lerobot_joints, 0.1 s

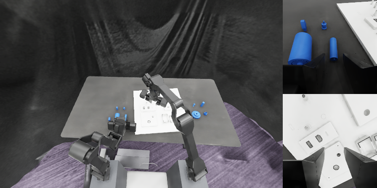R joints 28 131 125 -82 5 56, 408 -49 109, 8 -5 -100, -47 -88 1, 34. L joints -23 92 13 45 -15 -10, 319 160 18, 84 -8 -54, -10 -100 0, 32. Camera -90 22 844, 62 2 -78, 0 -100 -2
{"right_j1.pos": 27.9, "right_j2.pos": 130.9, "right_j3.pos": 125.4, "right_j4.pos": -81.5, "right_j5.pos": 4.6, "right_j6.pos": 55.7, "right_grip.pos": 40, "left_j1.pos": -23.3, "left_j2.pos": 91.8, "left_j3.pos": 12.8, "left_j4.pos": 45.2, "left_j5.pos": -14.7, "left_j6.pos": -9.7, "left_grip.pos": 37}

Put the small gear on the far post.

{"right_j1.pos": 27.9, "right_j2.pos": 130.9, "right_j3.pos": 125.4, "right_j4.pos": -81.5, "right_j5.pos": 4.6, "right_j6.pos": 55.7, "right_grip.pos": 40, "left_j1.pos": -23.2, "left_j2.pos": 91.4, "left_j3.pos": 12.9, "left_j4.pos": 44.3, "left_j5.pos": -14.7, "left_j6.pos": -9.7, "left_grip.pos": 37}
